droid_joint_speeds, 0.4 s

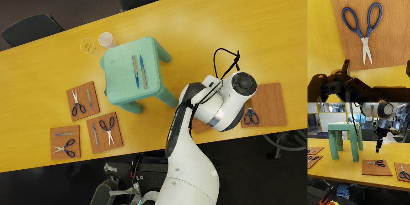R joints -38 25 10 -105 3 124 -131, 546 -282 146, -3 14 -99, -99 -16 1, 84. Camera 452 -196 965, 11 22 -97, 3 -98 -22

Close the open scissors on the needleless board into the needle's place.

[0.02, 0.29, 0.00, -0.01, -0.06, 0.29, -0.06, 0.00]
